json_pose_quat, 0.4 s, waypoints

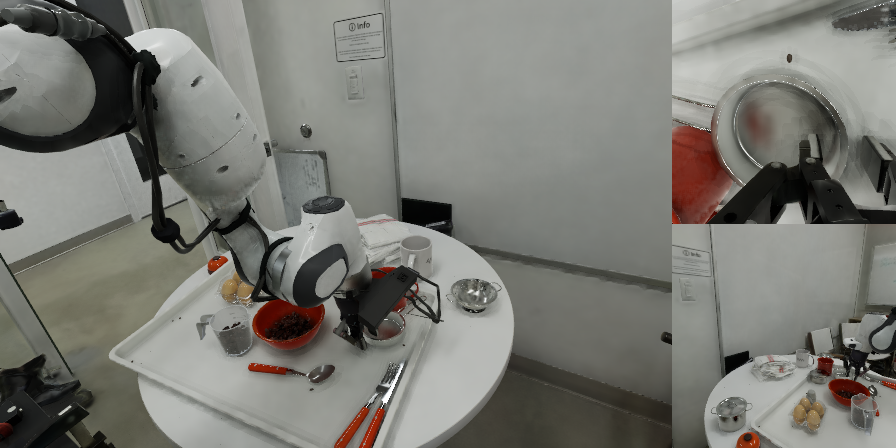R 628 -192 29, 20 -2 -98, -96 19 -20, 32. Camera 133 -518 585, 73 53 -43, 53 -84 -13
{"arm": {"position": [0.628, -0.192, 0.029], "rotation": [0.071, -0.633, 0.767, -0.072], "gripper": 0.032}}

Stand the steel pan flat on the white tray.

{"arm": {"position": [0.628, -0.194, 0.029], "rotation": [0.066, -0.631, 0.769, -0.078], "gripper": 0.000}}
